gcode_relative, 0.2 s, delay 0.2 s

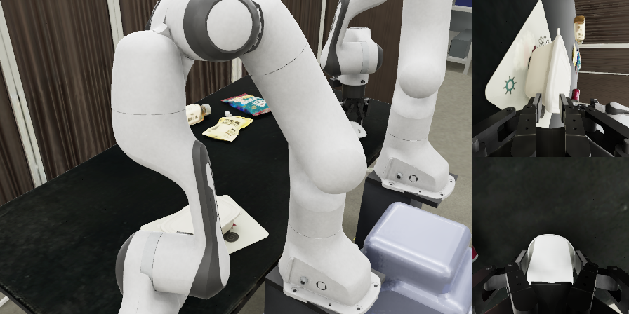R 238 -409 17, -11 9 -99, -49 -87 -2, 59. L 220 399 57, 46 -83 -31, 15 -28 95, 24. Camera -356 947 781, 54 -66 -53, -78 -63 0

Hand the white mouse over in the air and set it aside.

T1 G91 G1 X4.5 Y9.9 Z27.0 A0.1 B0.4 C-0.9 S18.8
T2 G91 G1 X-5.0 Y11.4 Z9.0 A1.6 B-2.1 C-2.4 S23.7
